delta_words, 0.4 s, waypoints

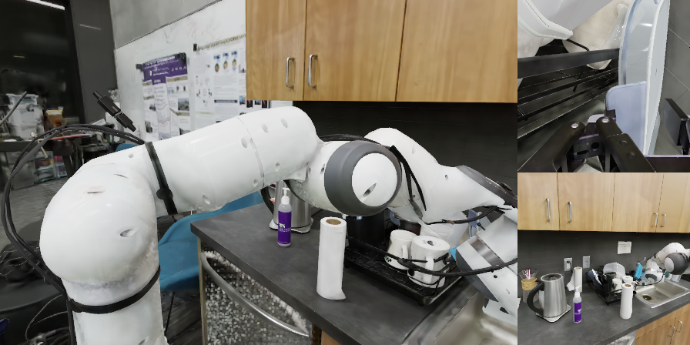R 624 424 724, 44 21 87, 79 -55 -27, 45. Camera 517, 0 24 97, 100 0 0

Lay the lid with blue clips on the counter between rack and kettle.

R right 4 down 3 away 1 cw 1 open 1
